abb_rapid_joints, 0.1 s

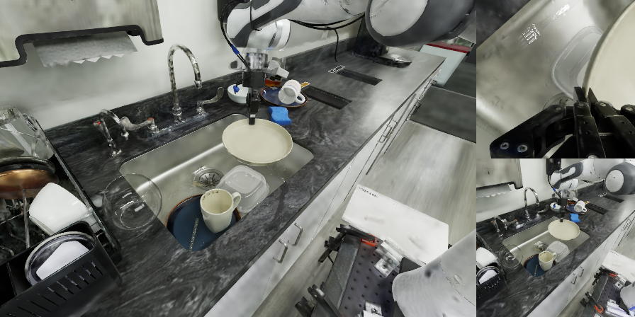R joints -18 43 -5 -76 13 98 -72, 613 -202 55, -25 28 -93, -64 67 38, 5. Camera 255 384 463, 43 -62 -65, -79 -60 5
MoveAbsJ [-18.4,42.8,-5.2,-75.6,13.4,98.2,-71.9], vmax, fine, tool0;
g_MoveTo 4.5;

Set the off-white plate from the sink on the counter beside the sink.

MoveAbsJ [-18.4,42.3,-5.3,-75.2,13.3,95.5,-70.9], vmax, fine, tool0;
g_MoveTo 0.2;
